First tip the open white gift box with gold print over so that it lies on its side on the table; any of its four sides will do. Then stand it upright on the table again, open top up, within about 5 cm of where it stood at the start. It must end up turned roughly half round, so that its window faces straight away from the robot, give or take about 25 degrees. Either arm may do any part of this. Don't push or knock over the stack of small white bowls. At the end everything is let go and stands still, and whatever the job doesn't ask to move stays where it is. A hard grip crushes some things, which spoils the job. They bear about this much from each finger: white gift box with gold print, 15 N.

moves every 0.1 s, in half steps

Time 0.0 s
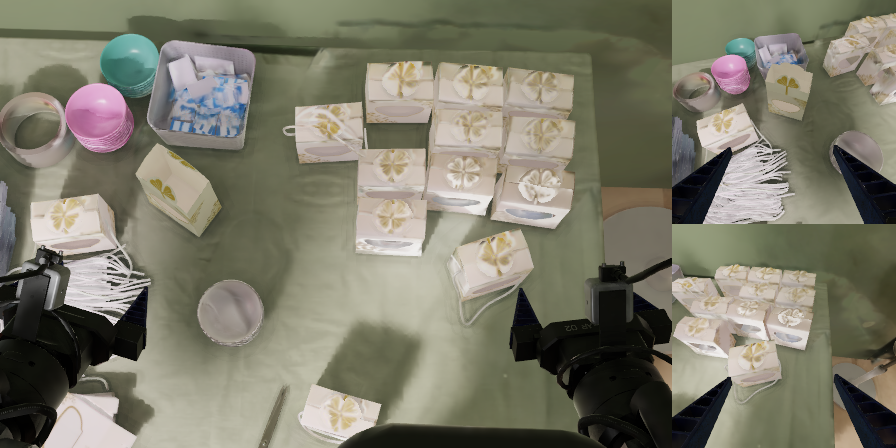C574 R561748301490558581599501511104e568704180 L428750305525559576595498470104e399686192

L504502511487508506500
L509502522475516514500
L511494532475520514500
L514496526474522512500
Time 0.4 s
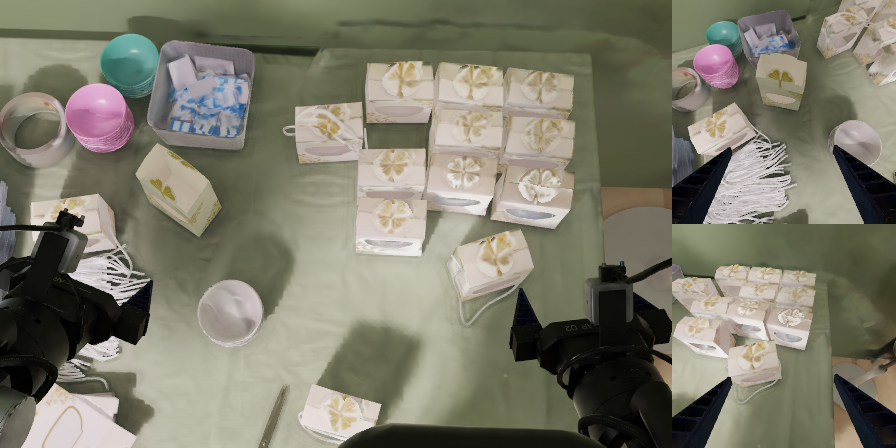C574 R561748301490558581599501511104e568704180 L430750308528574562591500460104e393684205

L510500526474522514500
L510500528475522514500
L510502526477524515500
L510502524477524515500
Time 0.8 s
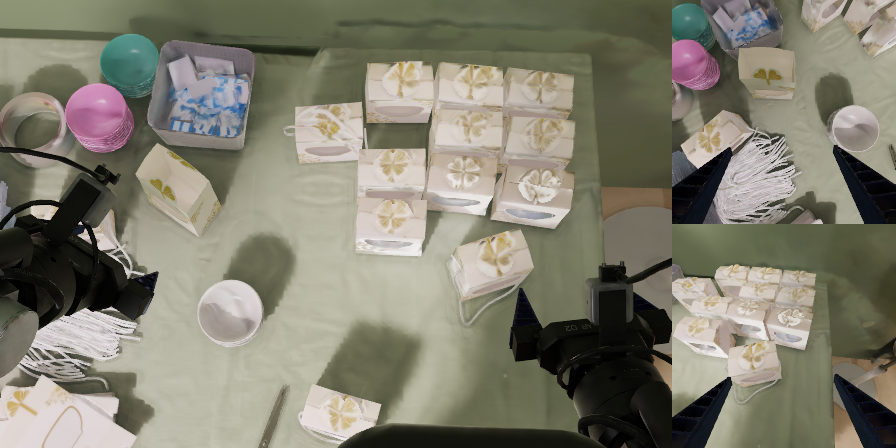C574 R561748301490558581599501511104e568704180 L433751313528586542583500444104e389680226

L510500524479524517500
L510500524481526517500
L513502522481526517500
L515502523481526517500
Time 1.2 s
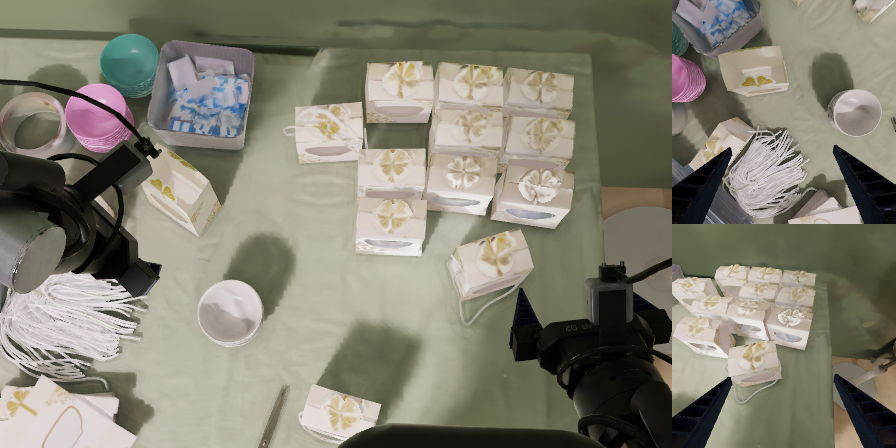C574 R561748301490558581599501511104e568704180 L435751317523595523570501429104e394678243

L515500519483528518500
L513500518485528518500
L513502518487528518500
L513502518489528519500
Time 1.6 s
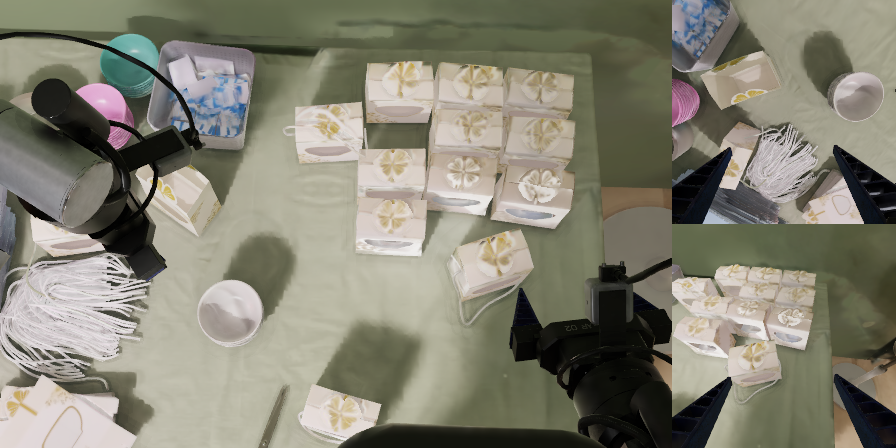C574 R561748301490558581599501511104e568704180 L438752320513599509553501415104e402677258

L514502516489528519500
L514502516489530519500
L514504514491530519494
L514504514493530519494
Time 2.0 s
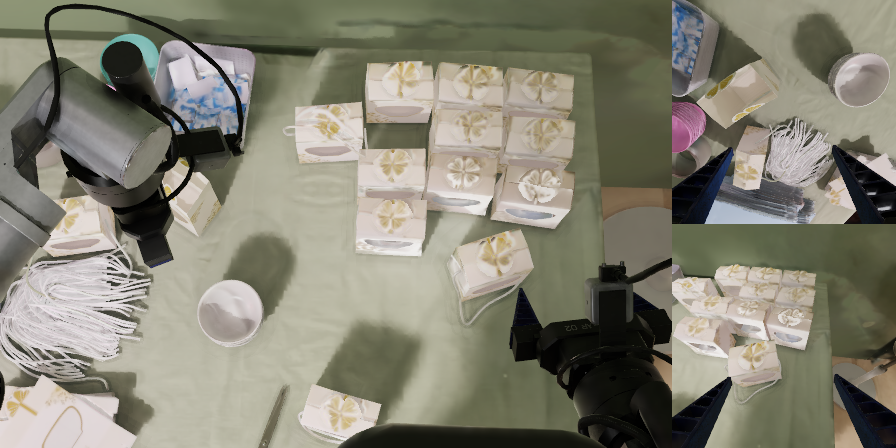C574 R561748301490558581599501511104e568704180 L441752323500600500533500406100e412676268

L514504512495532517495
L514502512495532517500
L513504510497530518500
L514504512499532518500e530482525
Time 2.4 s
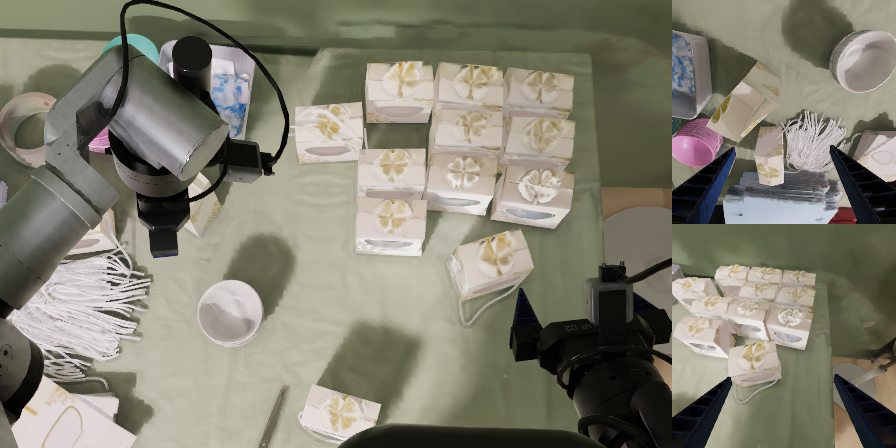C574 R561748301490558581599501511104e568704180 L444753326487599499509501400097e420675273

L515504510500534516500e527480524
L516502513500534516500
L517504511501532516495
L517506509501532516495
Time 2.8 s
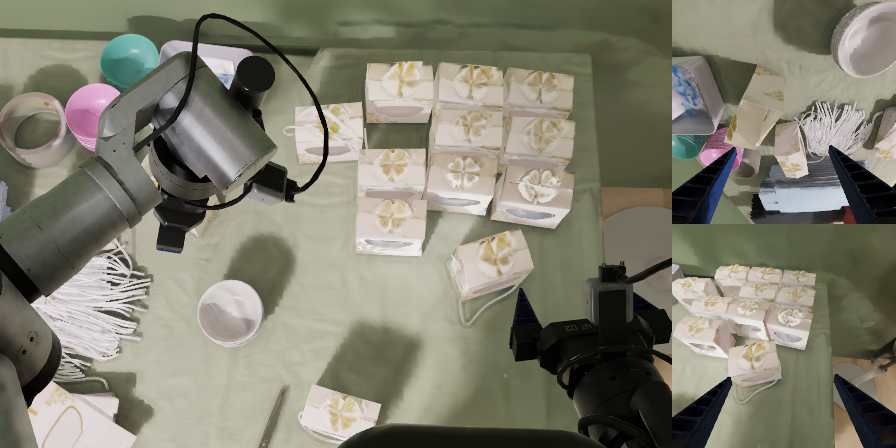C574 R561748301490558581599501511104e568704180 L447754328476597504485501401093e425673277

L515506508502534514495
L517504509504534513500e512482512
L511502506503520509500e504476513
L507500505503518509500
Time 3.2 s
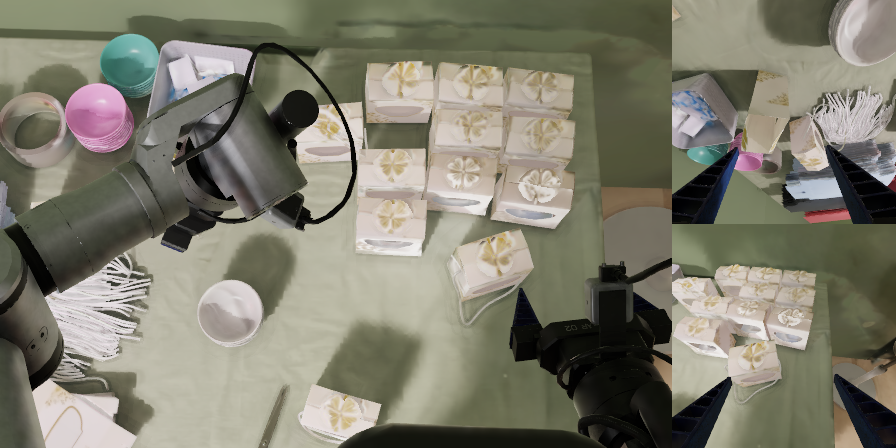C574 R561748301490558581599501511104e568704180 L450755330470595511465500406090e428671279

L507500507503522509500
L512502504503522507500
L510502504502512502500
L508502503501512504500e503480509
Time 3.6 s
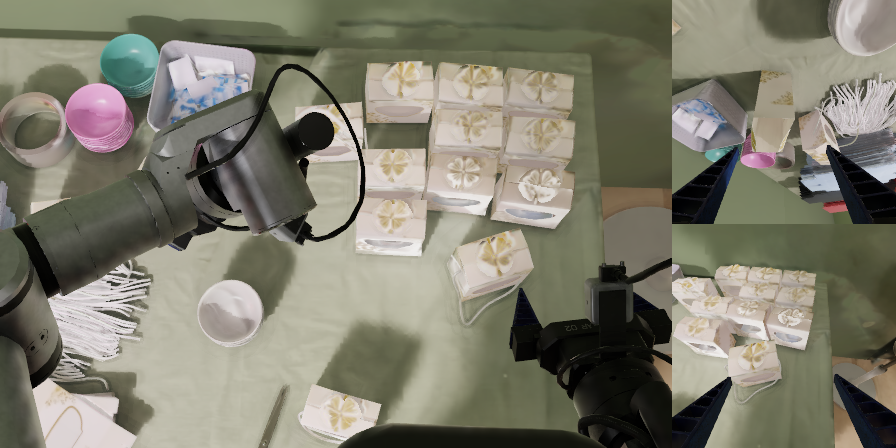C574 R561748301490558581599501511104e568704180 L452755330468593517454500411090e429670279

L509502505503518505500e504478511
L507500507505520507500
L506502503503516507500
L506502501502510502500
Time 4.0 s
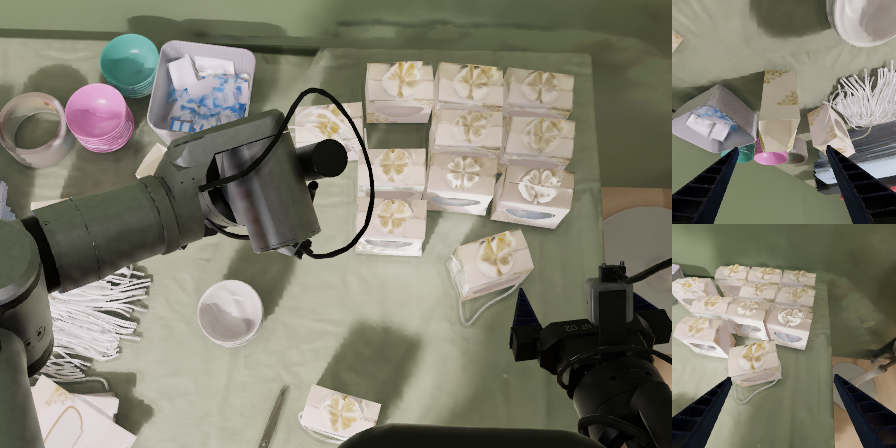C574 R561748301490558581599501511104e568704180 L453756331466591523444500417090e429668280

L504500501e501490504
Le503490505
hold
hold
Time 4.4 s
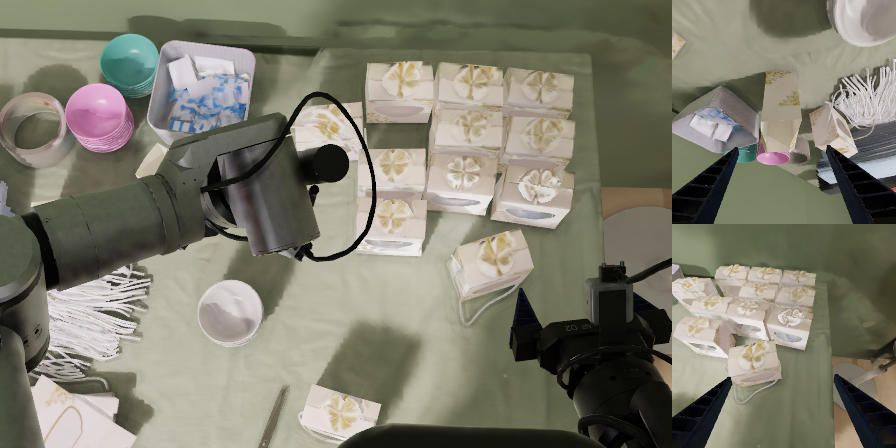C574 R561748301490558581599501511104e568704180 L453756331467591523443500418090e429667281

hold
L491528509500502500495
L481556517500504500495
L474564514498504502494
L485538508500502502494
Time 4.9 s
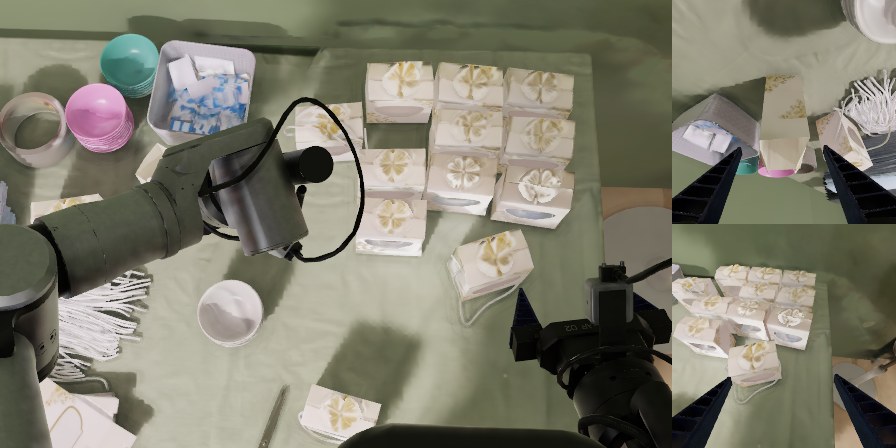C574 R561748301490558581599501511104e568704180 L450765334468591524441500419082e431671280

L487530508500500502494e515496506
L488536510500500500494e519496507
L482530513502500502494
L489526508500500500495
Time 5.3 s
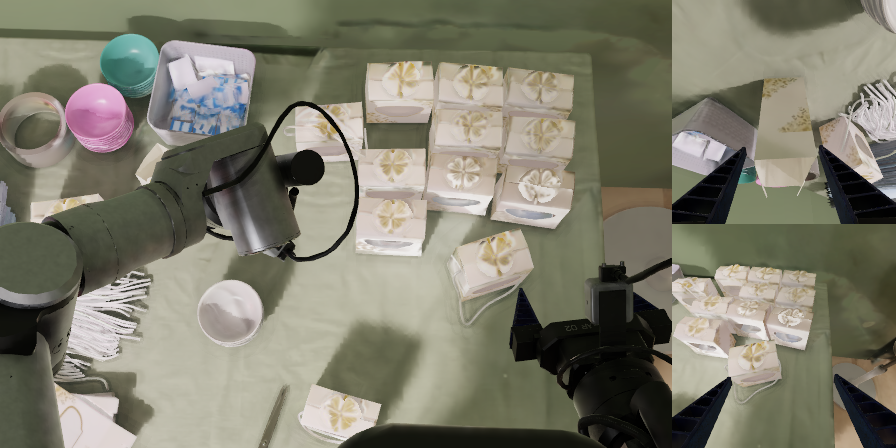C574 R561748301490558581599501511104e568704180 L448771336468591524441501420074e434671280

L491522505
L494512501
L496512501e515488508
L496514501e517488509
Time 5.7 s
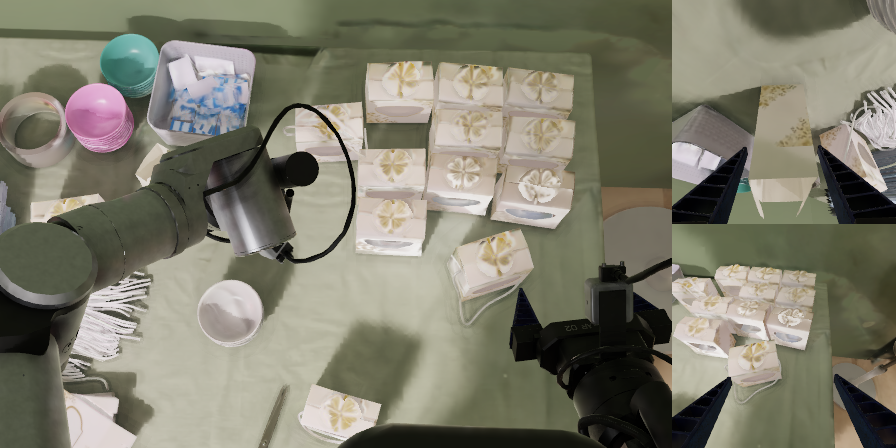C574 R561748301490558581599501511104e568704180 L447775336468592524441500419072e436672280

L491506509
L495508505
L497510504
L494512499
